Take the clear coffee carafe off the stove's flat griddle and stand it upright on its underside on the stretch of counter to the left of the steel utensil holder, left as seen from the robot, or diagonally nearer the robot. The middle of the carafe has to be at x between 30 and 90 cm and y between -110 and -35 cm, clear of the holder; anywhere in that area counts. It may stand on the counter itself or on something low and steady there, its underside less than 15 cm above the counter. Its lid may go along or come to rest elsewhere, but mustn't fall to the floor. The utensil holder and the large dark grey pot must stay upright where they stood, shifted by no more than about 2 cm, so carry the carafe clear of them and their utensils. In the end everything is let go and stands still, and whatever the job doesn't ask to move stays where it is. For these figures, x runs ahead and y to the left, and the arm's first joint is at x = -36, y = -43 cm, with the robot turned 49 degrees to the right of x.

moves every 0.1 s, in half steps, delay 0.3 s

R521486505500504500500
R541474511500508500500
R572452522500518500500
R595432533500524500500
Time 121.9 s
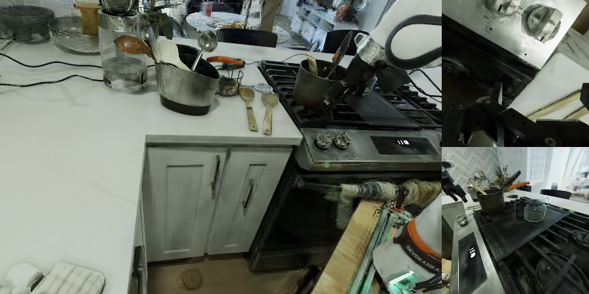C538 R594587421482596520425500434085e664493308

R614416553499534498500
R623408566499542498500
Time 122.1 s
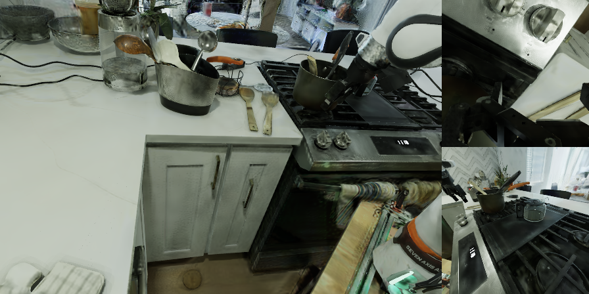C538 R596587422482596520423499436085e664493308

R623410584498548496500
R620418596498554496500
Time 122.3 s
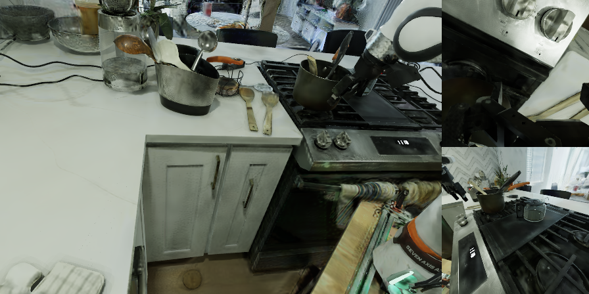C538 R603583425483596521420499440085e664494305

R616434612496558496500
R614450624495560494500
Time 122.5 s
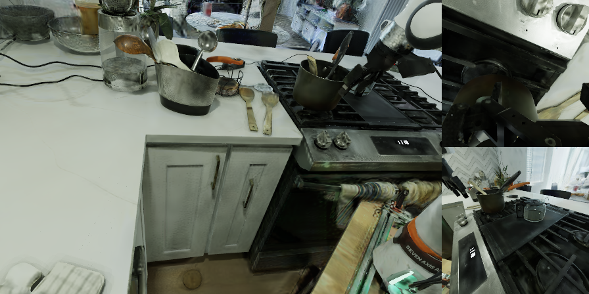C538 R611576430485596523414499449085e664494304

R613470636493560495500
R610484644492562493500
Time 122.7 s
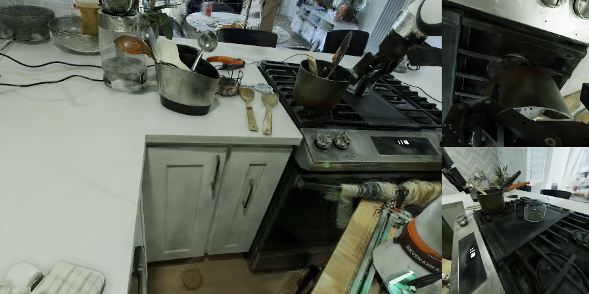C538 R620570436487596526408498461085e662494304

R608500649492560493500
R604508654493560495500
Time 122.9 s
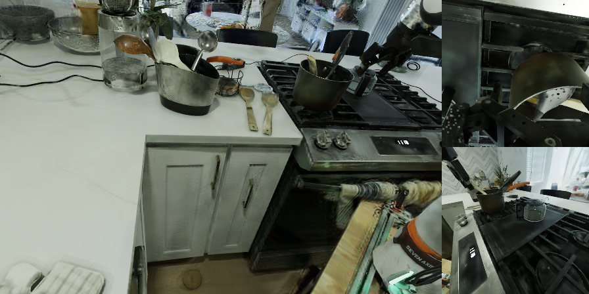C538 R628566444490596528403498475085e658492309

R598520655495554494500
R591526656496550496500
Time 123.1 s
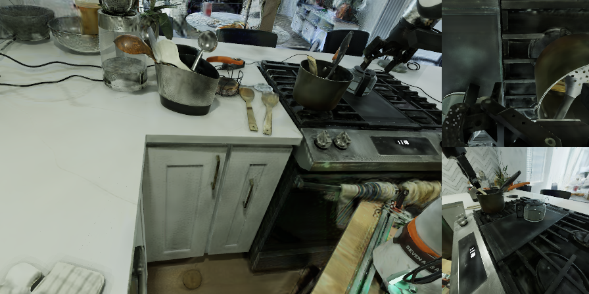C538 R636565453495596528401497489085e654489316

R579530644498542496500
R568530631499534498500
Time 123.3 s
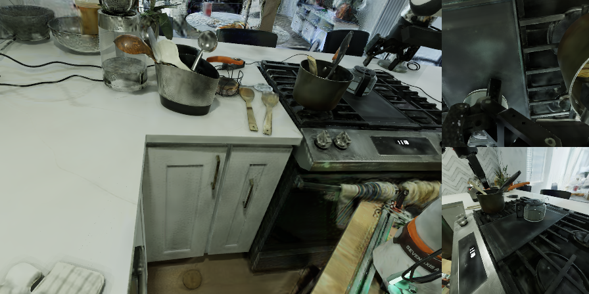C538 R643566462500596527400499504085e650488326

R553524610499526498500
R543516590500520500500
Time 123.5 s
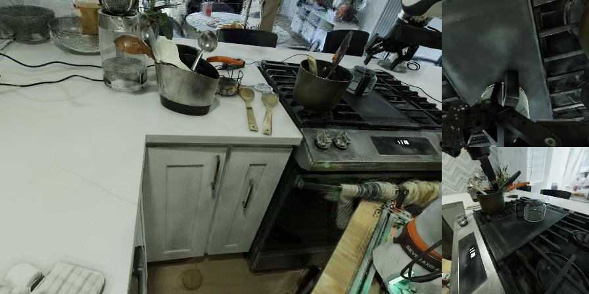C538 R650568472504597526401500515085e647488336

R528506564500514500500
R516498541500508500500
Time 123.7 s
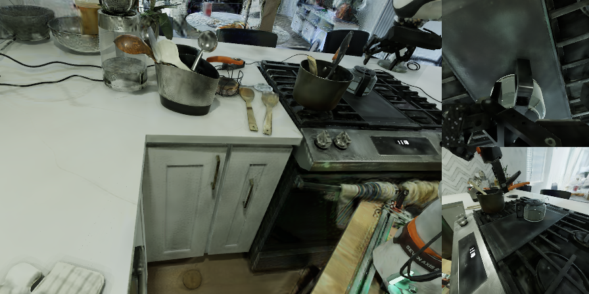C538 R655571480506597525403500523085e644489345

R510494524
R504492513
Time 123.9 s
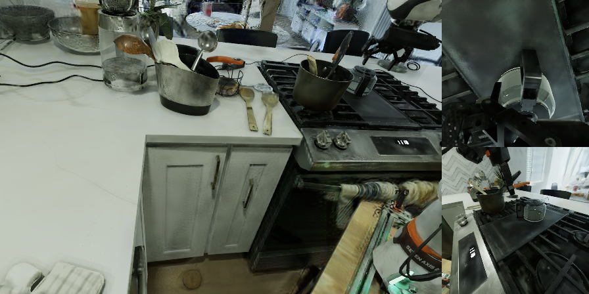C538 R657573486508597524404501527085e642490351

R504492507
R503492505
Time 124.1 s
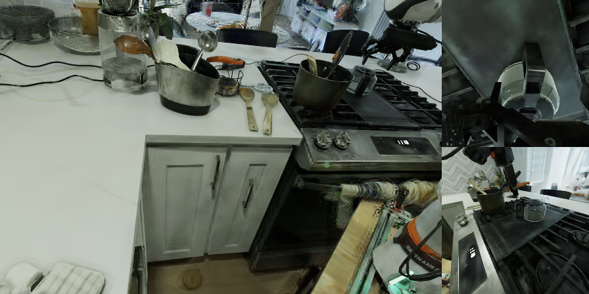C538 R658573488508597525404501528085e641491354

R504496504
R503498501
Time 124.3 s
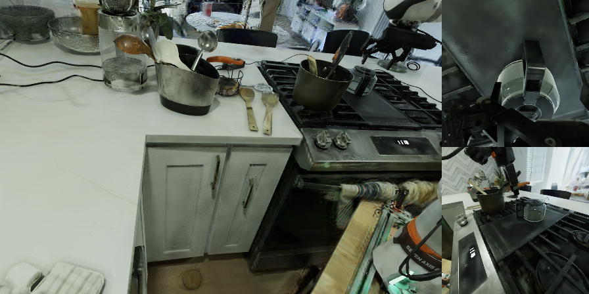C538 R659573489509596525404501529085e641491355

hold
hold
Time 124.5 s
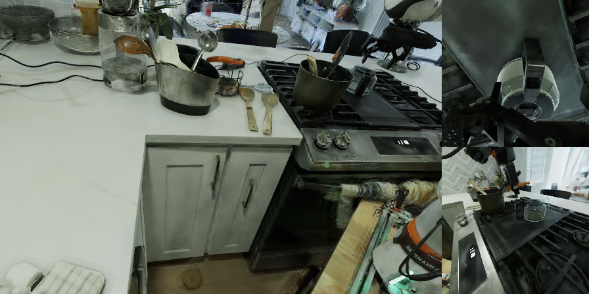C538 R659572490508596525404501529085e641491355

hold
hold
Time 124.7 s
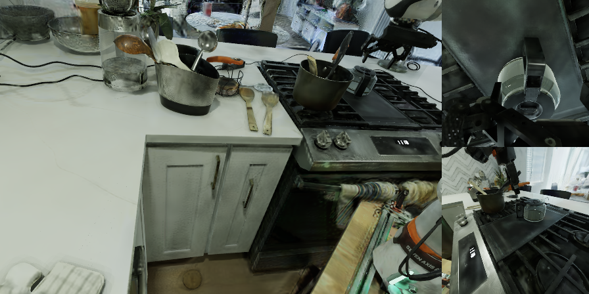C538 R659572490508597525405500530085e641491355

hold
hold
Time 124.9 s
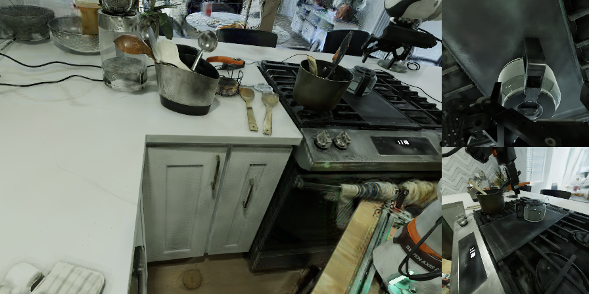C538 R659572490508597524405501530085e641491355

R500526509500502500481
R503552519500504500481
R505578527502506499471
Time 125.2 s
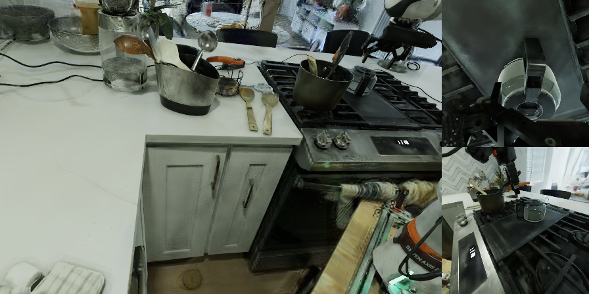C538 R659572490508597524405501530085e641491356

R508592534504506498482
R510590533504504498486
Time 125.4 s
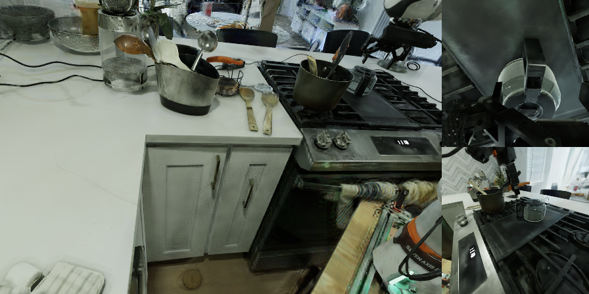C538 R659573490508597524405501530078e640492356

R509582527504502500495
R508562521504500500494
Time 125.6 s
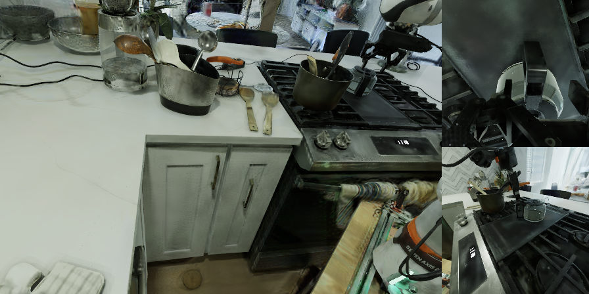C538 R659578491508597523405501532058e640493359

R507544514
R504524509506496499460
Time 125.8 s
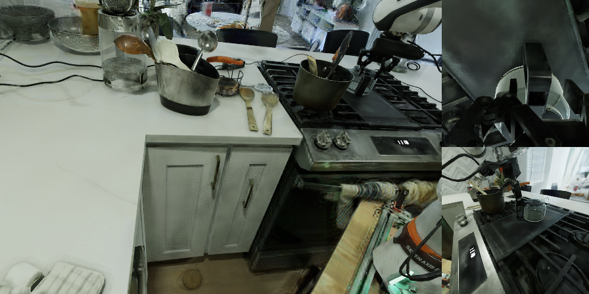C538 R659585493509597522406501533051e638494363

R501510506506496499460
R499504503504494500460
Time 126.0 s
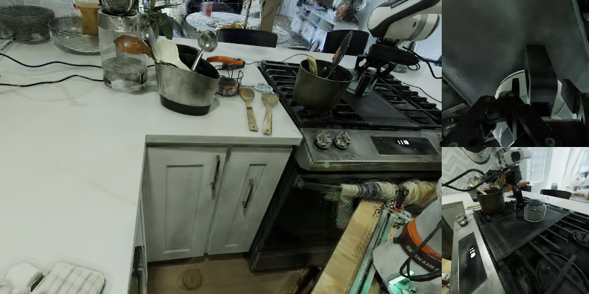C538 R660590495509597522406501534048e638496366

R498502501504494500466
R500502500504494500475
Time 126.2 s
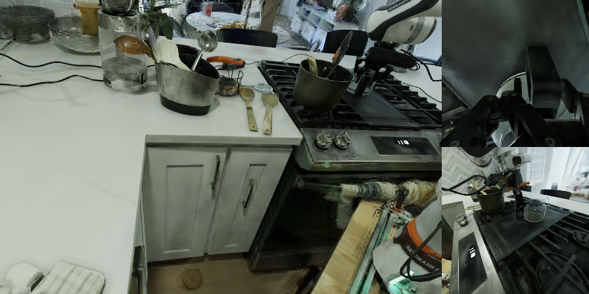C538 R660592496510597522406501535039e637496367

R500502500504494500475
R500502500504496500475
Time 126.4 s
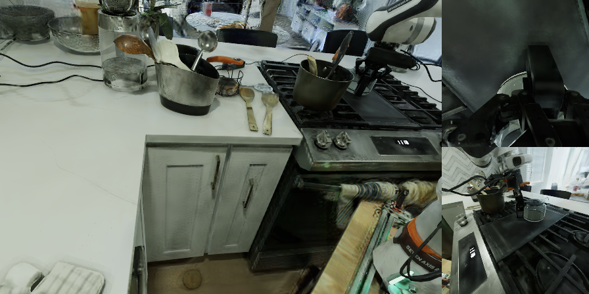C538 R660592496510597522406501535026e637496367

hold
R498500496
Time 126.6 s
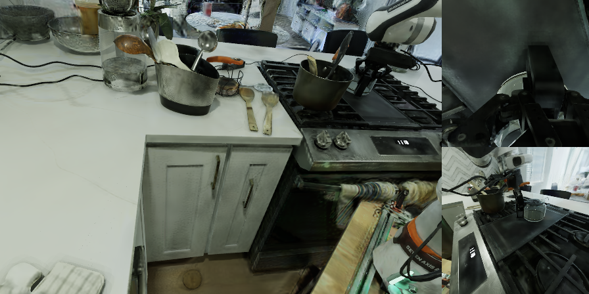C538 R661592496510597522406501534026e637496367

R497500495
R496500493
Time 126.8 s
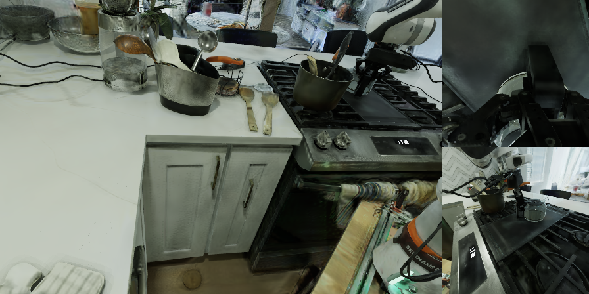C538 R661592496510597523406501533026e637496367

R497488490
R497476486
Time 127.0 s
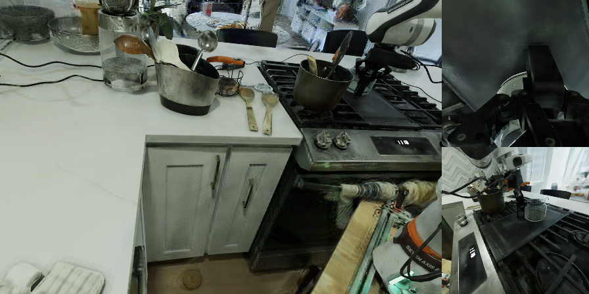C538 R661592497510597524406501533026e637496367

R498450479
R502426472
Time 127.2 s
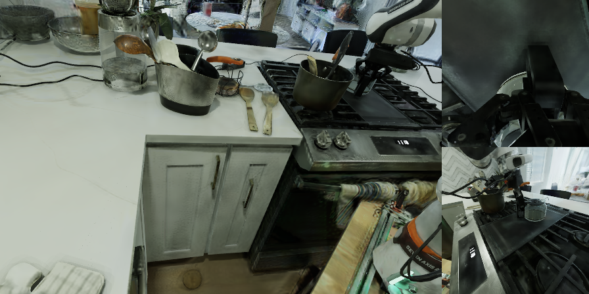C538 R661592497510597524406501533026e637496367

R504400464
R507386456
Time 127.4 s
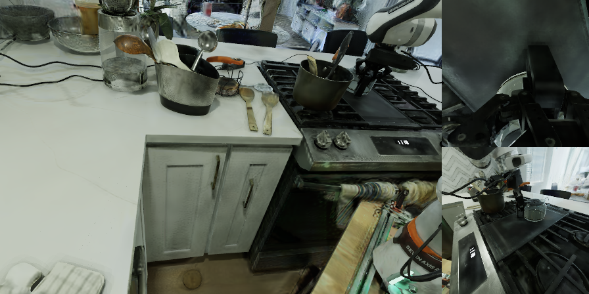C538 R661592496509597524406501533026e638496366

R508406462
R508436471
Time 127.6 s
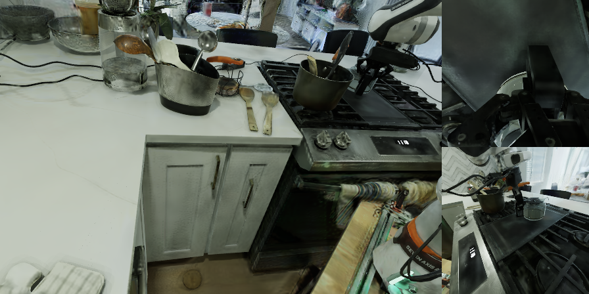C538 R660589495508597525406500533026e638495364

R507464483
R508484489
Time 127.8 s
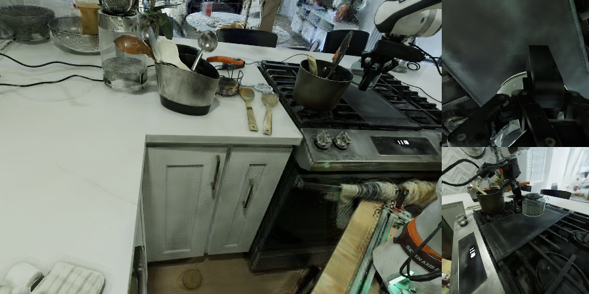C538 R660582493507597525405499532026e640493360

R508488494497502495490
R507486496
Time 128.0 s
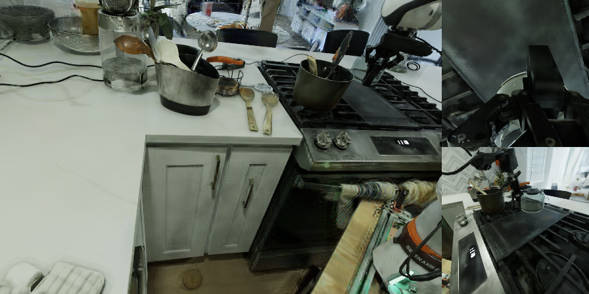C538 R660578491507596525405498531026e641492357

R506484499
R504484500
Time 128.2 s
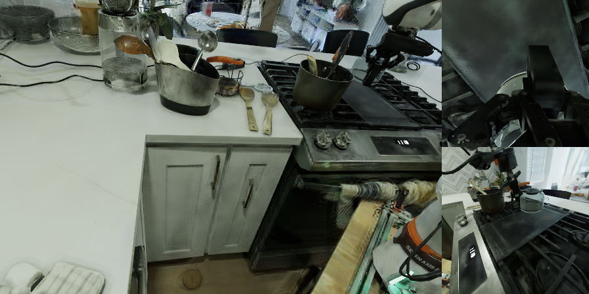C538 R660578490507597525405498531026e641492357

R503484501
R502488504
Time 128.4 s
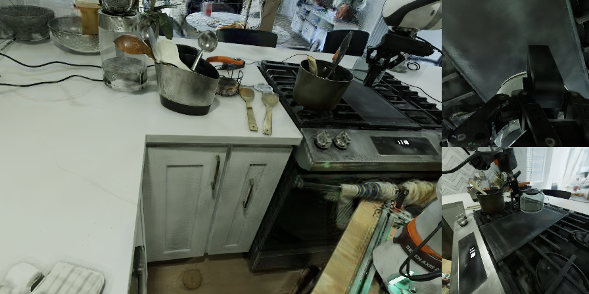C538 R661578490508597525405500531026e641492357

R502494504
hold
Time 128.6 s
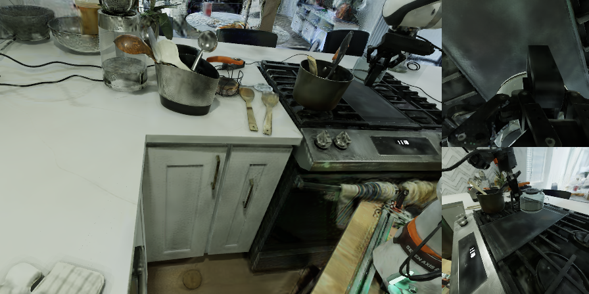C538 R661577489509597524405500532026e641491356

R499504503
R499504503
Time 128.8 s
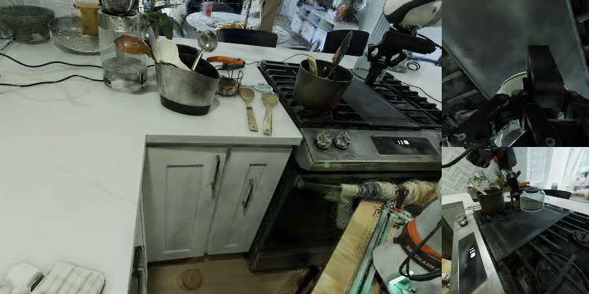C538 R661576489509597524405501532026e641491356

R499504503
R501504502
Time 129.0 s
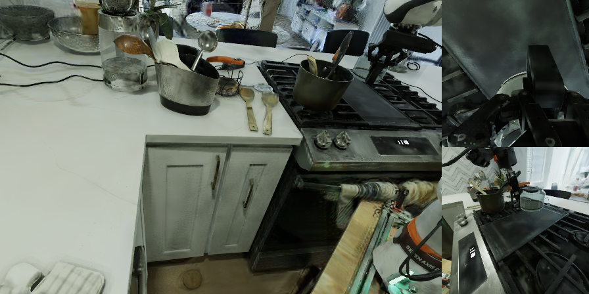C538 R661575489509597524405501532026e641491356

R501504502
R501504502
R501504502
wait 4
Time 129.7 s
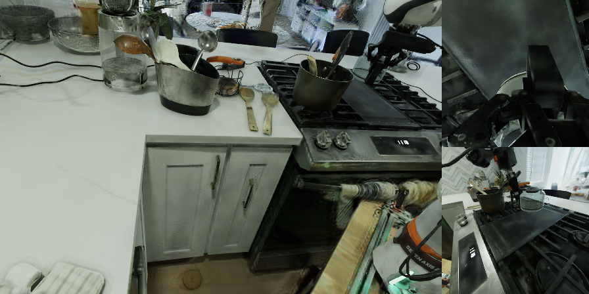C538 R661576489509597524405501532026e641491356

hold
hold
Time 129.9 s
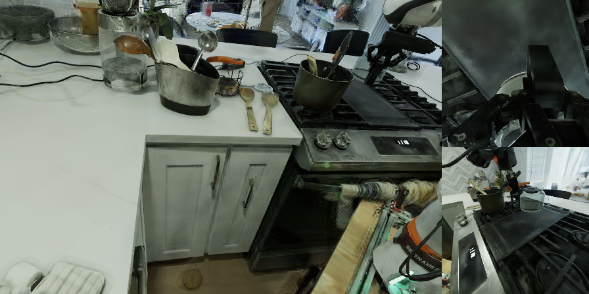C538 R661576489509597524405501532026e641491356

R492484488
R485470474
R471452452501496502490
R458436429501494502490
R445420404499490503490
R433414384500488504490
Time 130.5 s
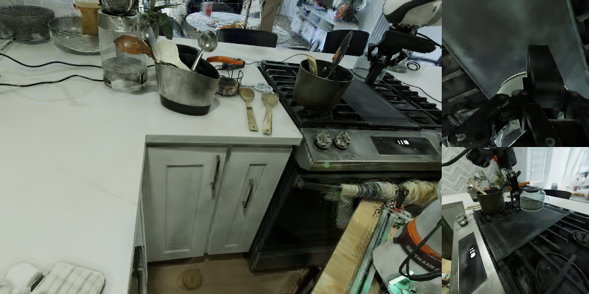C538 R661575489510597524405502532026e641491355

R420408368500486504490
R411406359500484504490
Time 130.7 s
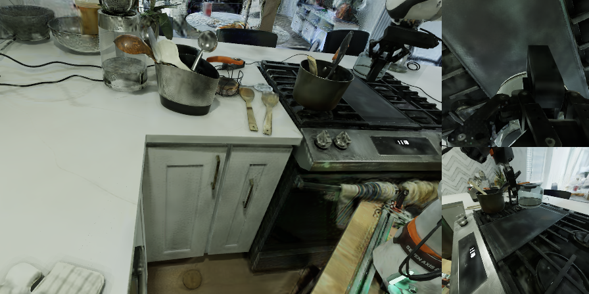C538 R659570486510596524405502531026e642490352

R404406353500482504490
R397410353502482504490
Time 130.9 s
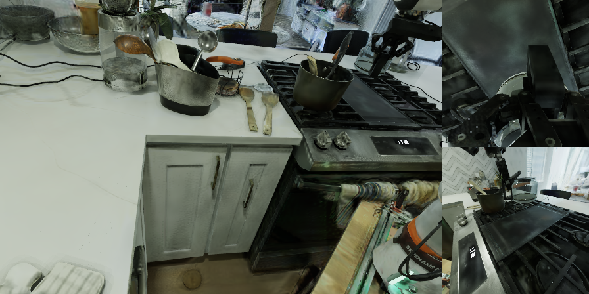C538 R655563480510597524404502529026e644489344

R394416356501480502490
R391422358501480502490
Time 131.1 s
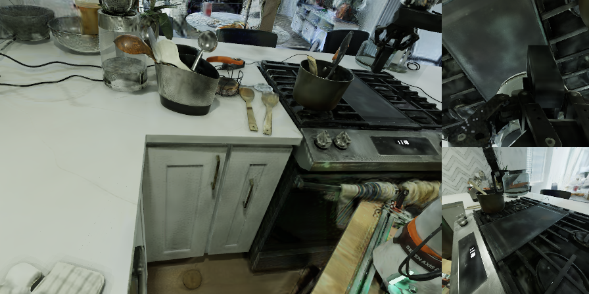C538 R649556472508597524403502526026e646487336

R384430363500478500490
R383438369502478499490
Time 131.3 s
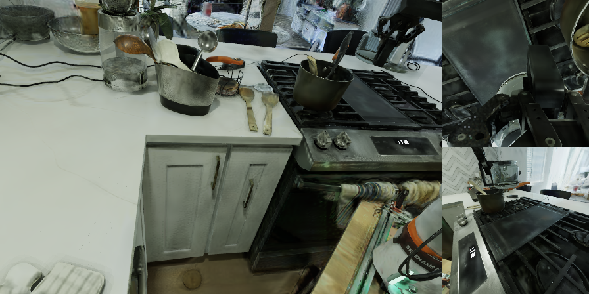C538 R642548463506597525402501522026e649487327

R378446373502478499490
R375454375502476499490
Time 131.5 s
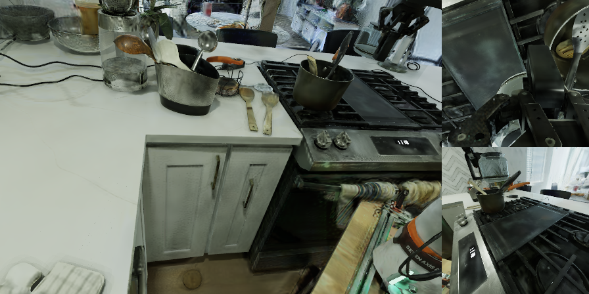C538 R633541454504597525401500517026e651488319

R369464378500476500490
R364470380499474503490
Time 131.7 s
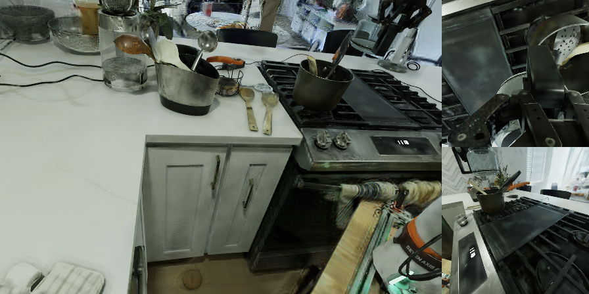C538 R625535445503597525401500512026e653489313

R358482381499474503490
R357488384499474503490
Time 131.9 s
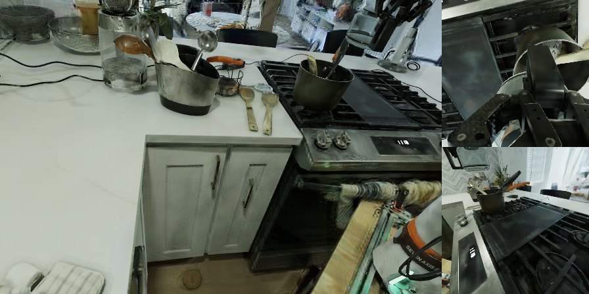C538 R615531437503596526400501506026e655491309

R355500385499474503490
R354508387496474502490
